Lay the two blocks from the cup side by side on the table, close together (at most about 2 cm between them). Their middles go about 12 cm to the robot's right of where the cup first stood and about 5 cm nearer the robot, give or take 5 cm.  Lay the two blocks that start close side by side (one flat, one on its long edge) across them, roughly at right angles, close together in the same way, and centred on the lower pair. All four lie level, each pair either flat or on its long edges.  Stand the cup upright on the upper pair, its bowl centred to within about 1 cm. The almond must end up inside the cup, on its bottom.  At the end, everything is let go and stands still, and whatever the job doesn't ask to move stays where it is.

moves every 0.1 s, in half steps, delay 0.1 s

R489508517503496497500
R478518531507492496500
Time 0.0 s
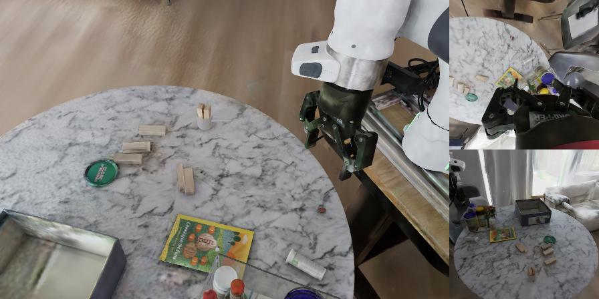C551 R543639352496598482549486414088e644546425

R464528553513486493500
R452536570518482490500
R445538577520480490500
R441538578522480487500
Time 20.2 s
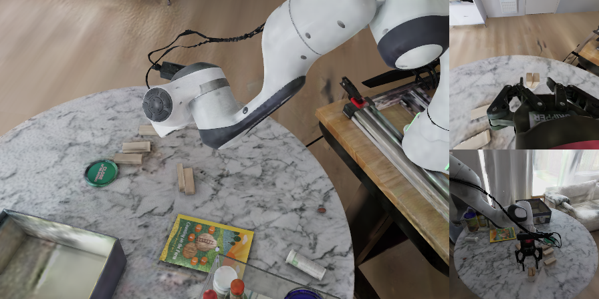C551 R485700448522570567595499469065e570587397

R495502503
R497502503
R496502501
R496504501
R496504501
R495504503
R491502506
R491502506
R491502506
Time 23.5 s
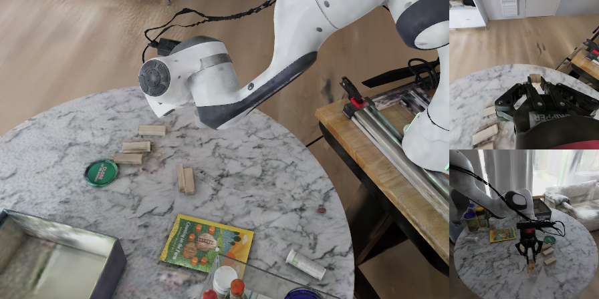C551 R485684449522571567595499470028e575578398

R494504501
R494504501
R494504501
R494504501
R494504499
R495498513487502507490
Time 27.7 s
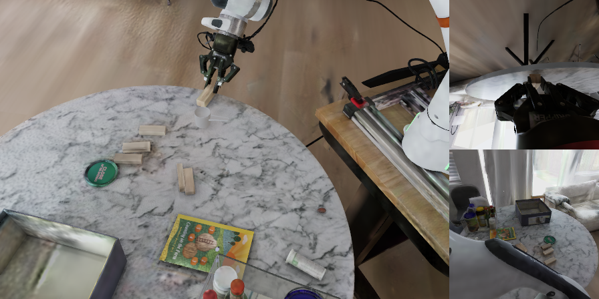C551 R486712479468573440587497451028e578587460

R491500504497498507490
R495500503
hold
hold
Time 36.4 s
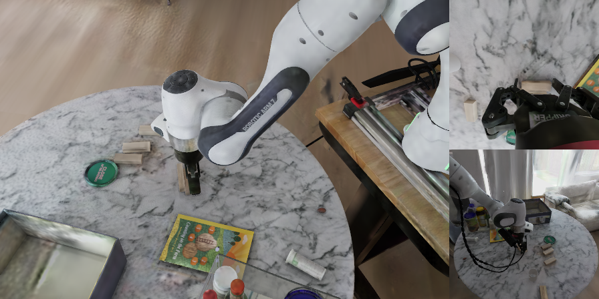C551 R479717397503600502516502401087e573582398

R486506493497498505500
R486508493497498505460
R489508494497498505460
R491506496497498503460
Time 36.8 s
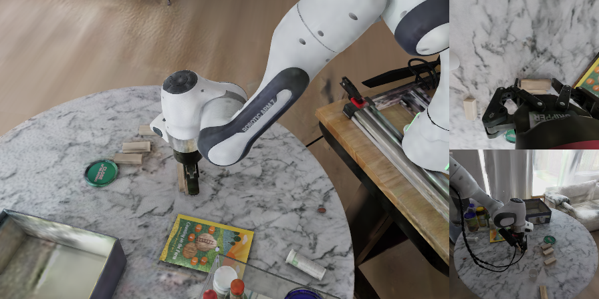C551 R478717396502600502516502401081e573582398

R496504499496498501460
R506486501496498501460
R515468503498498500460
R525444503498498500460
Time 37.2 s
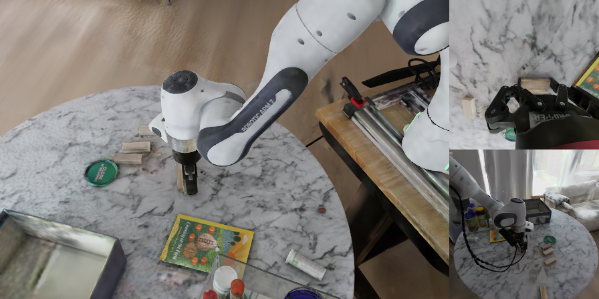C551 R477717396501600501517501401074e573582398

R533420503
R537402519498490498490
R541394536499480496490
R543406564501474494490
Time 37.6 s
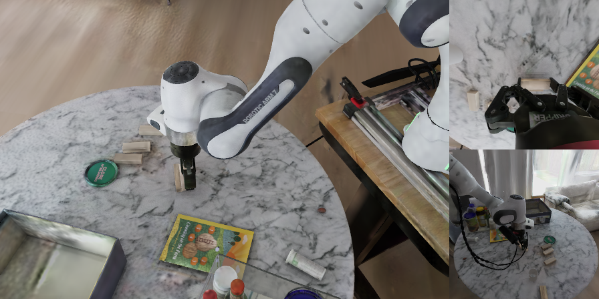C551 R476710396498600500519500402074e575579400

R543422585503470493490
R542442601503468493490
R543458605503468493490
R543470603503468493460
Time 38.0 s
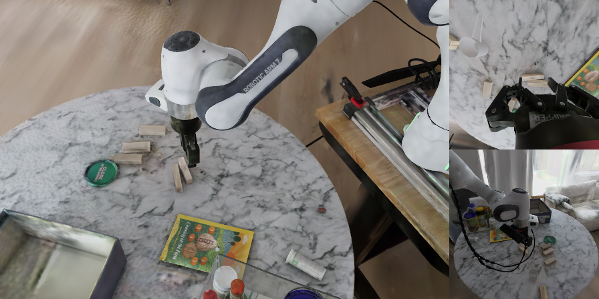C551 R476701407498600499532500405066e578573405

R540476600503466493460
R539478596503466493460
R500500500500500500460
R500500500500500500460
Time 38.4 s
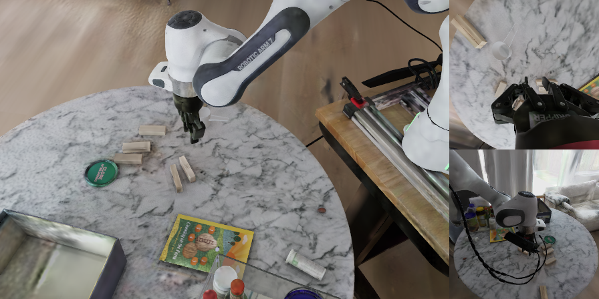C551 R476700423498600500545501411038e578572410

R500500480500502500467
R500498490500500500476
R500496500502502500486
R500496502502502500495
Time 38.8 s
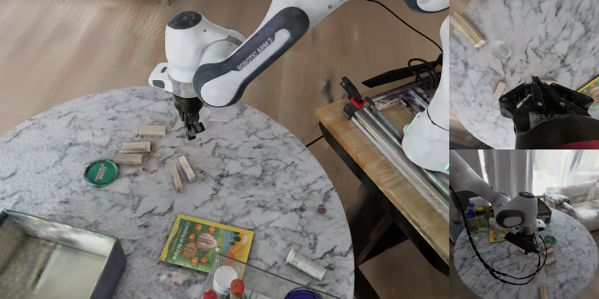C551 R476700421498600499545500411003e578572411

R500496502
R502496502
R503496503
R499492484502502500540
R497486466502502500540
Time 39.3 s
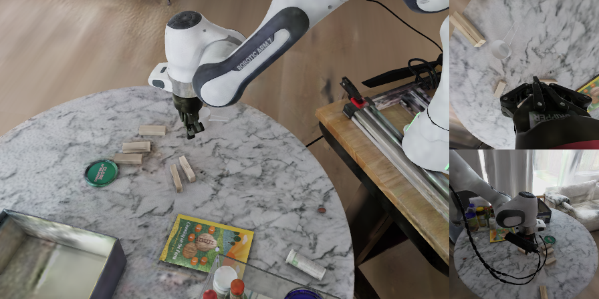C551 R476700421498600499545500411001e578572410

R493486440502502498540
R494488424503500495540
R499492437503500495540
R501510449503500495540
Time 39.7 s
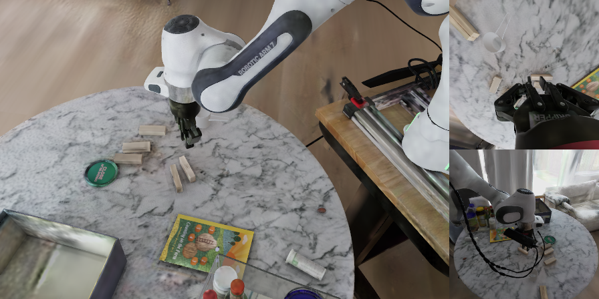C551 R474698413497600499545501411033e578572408

R503524465503500493540
R504532472505500493540
R502530479505500493533
R501528485503500495524
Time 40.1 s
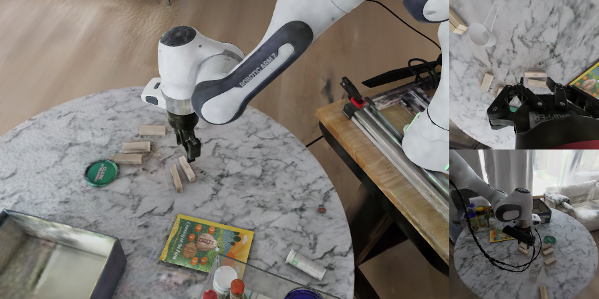C551 R474701407498600499546500411068e577574406

R502524491503500495516
R503520495503502497507
R501520496
R501520494
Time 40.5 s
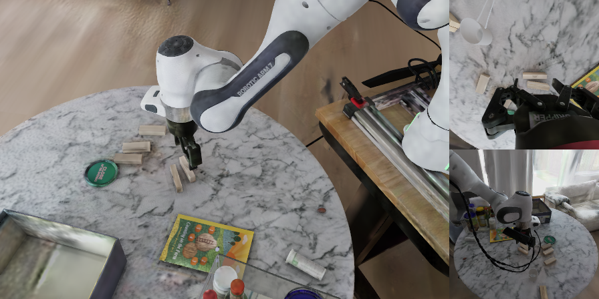C551 R474705406500600500546500411088e575576405

R501520494
R499518494
R499512494
R499508494
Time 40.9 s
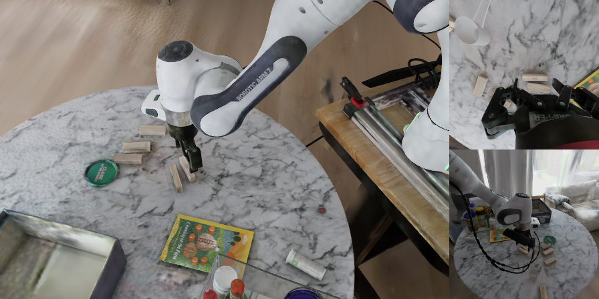C551 R474707406500600501546500411088e574577405

R499504494
R499502496
R499500496
R499500496
hold
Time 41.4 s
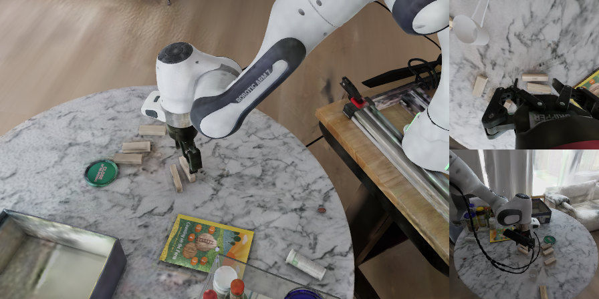C551 R474708406500600501545500411088e574578405

hold
hold
hold
hold
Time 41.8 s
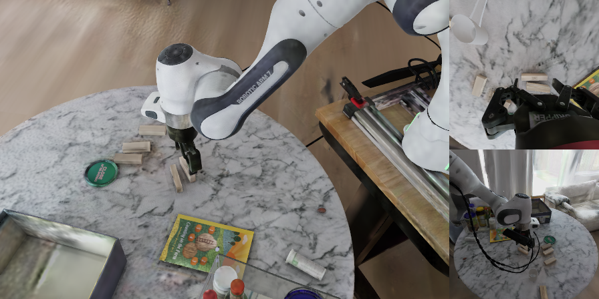C551 R474708405500600501545501411088e574578404

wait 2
R500516500500498498500
R502532500
R502548498
R500558498
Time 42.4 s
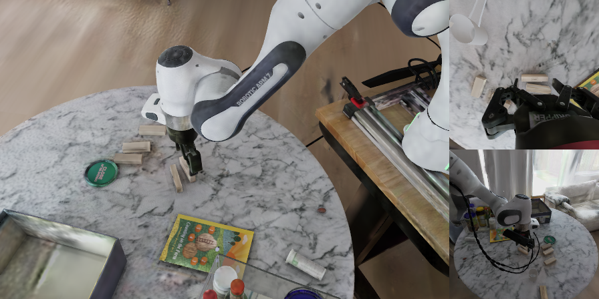C551 R474710405501600502545501411088e573579404

R499546496
R497532495
R495514495
R495502495
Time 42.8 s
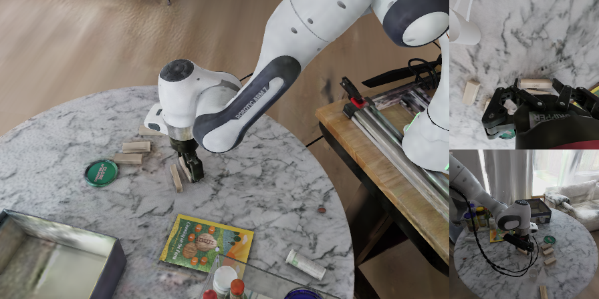C551 R475717405501600503546502411088e571582403

R495496497
R497496497
R500496498496500499460
R502498498496500499460
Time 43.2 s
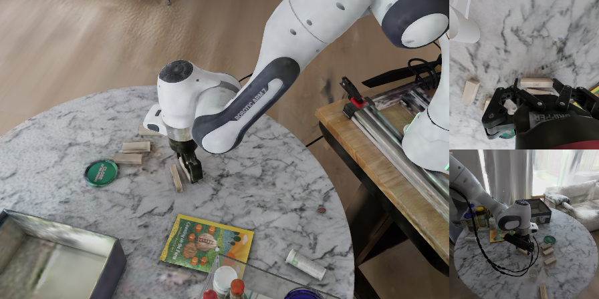C551 R474717405501600503546502411087e571583403

R502498498496500499460
R502498498496500499460
R503480497496500499460
R503460497496500499460
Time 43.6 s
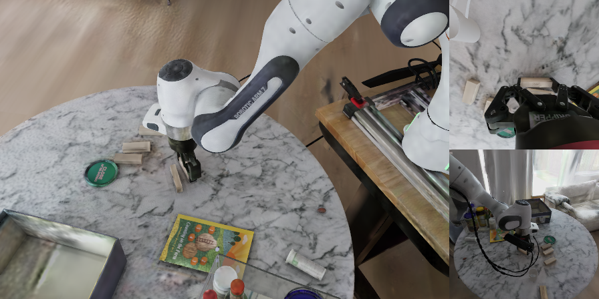C551 R474717405500600502545502411075e571583404

R506436499498496498460
R508414498498492498490
R514404517499486496490
R521402539499480496490
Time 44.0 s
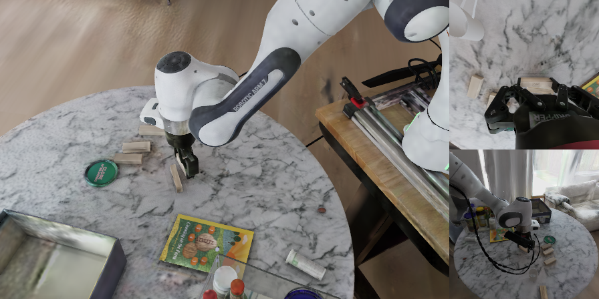C551 R472711405499600500546501411075e572580405

R525418568501474496490
R531434587503472497490
R538456598503472497490
R542468599503472495490
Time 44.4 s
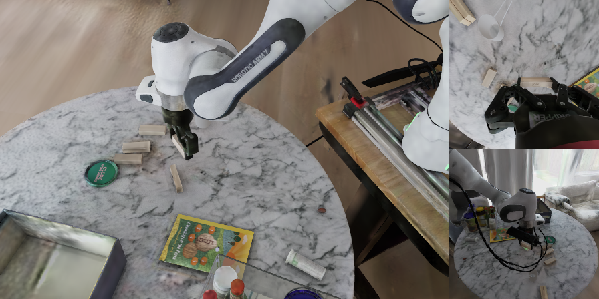C551 R471700412499600499554500416075e575575409

R543478597503472495490
R543482595503470495490
R541484594503470495490
R540486592503470495490
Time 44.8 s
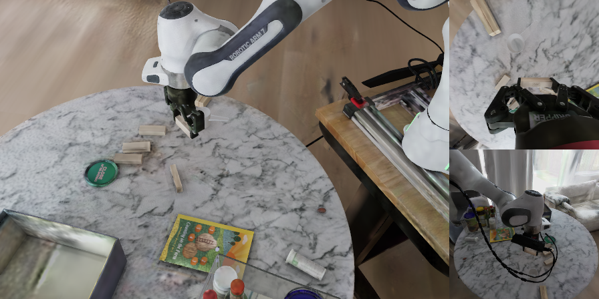C551 R473698427499600499563500423075e576573415

R540486590503470495490
R538486590503472497490
R537488588503472497490
R537488588502470498490
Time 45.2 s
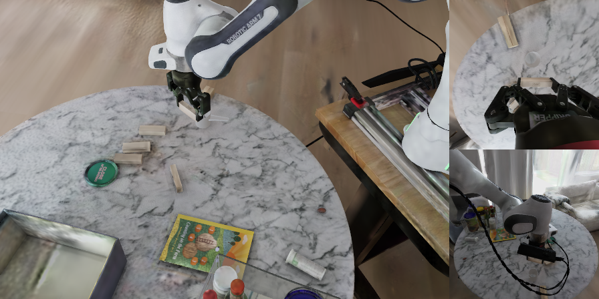C551 R475697442499600500572500431075e576573420

R537490586502470498490
R535494587501470496490
R533498585501470496490
R530504582501472496490
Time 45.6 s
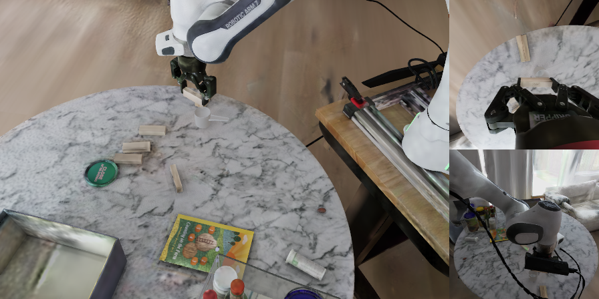C551 R477697456499600500580501440075e577573425

R524504556501478496490
R518514547501480496490
R515522540503480497490
R510526537503480497490
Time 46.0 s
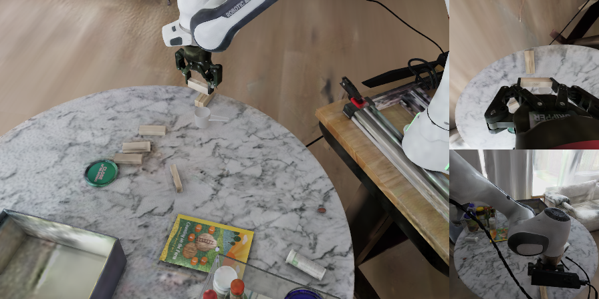C551 R480698466499600499585500447075e577573429

R507524533503484497490
R502526526504486499490
R496526519504488499490
R494524511504490501490
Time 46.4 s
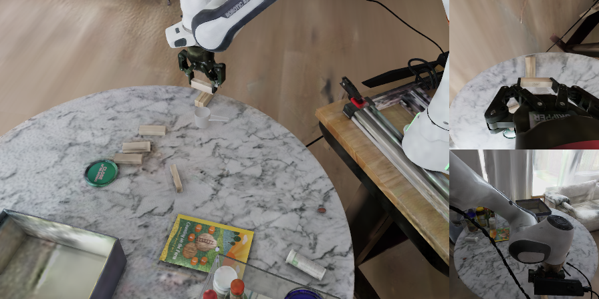C551 R482702470501600499588499452075e576574431

R494524510504492501490
R494524510504492501490
R494522510504492501490
R494522511504492501490
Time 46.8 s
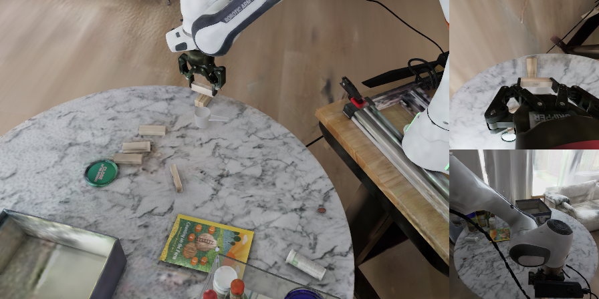C551 R482705470501600499588499453075e575576432

R494516510502492502490
R494510510502494502490
R494504510502494502490
R493502508504494501490
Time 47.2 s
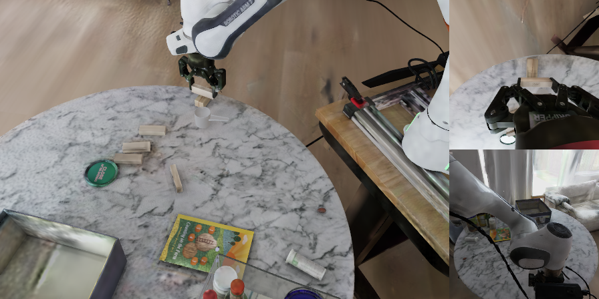C551 R482707470501600499589499454075e574577432

R495502507504494501490
R495502505504494501490
R497502505
R499502504
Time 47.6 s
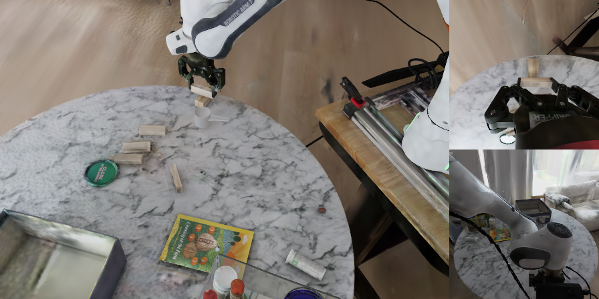C551 R481707471500600500590500456075e574577433

hold
hold
hold
hold
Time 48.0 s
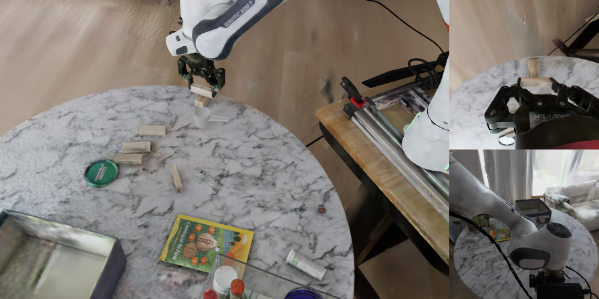C551 R481707471500600501590500457075e573577433

hold
R500506500500502500490
R500512500
R500518500500504500490
R498522498498506500490
R498518498498506500490
R498510498498506500490
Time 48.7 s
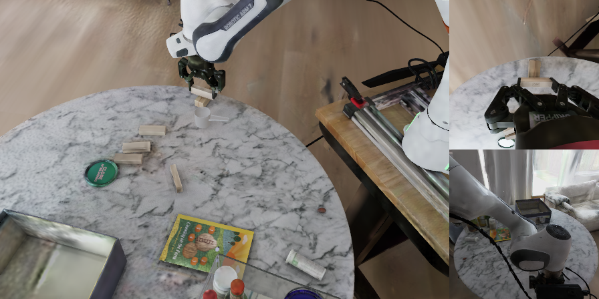C551 R481709472501600501590500457075e573578433

R495504497498506500490
R495500497498506500490
R497500497498506500514
R499500496498506500513
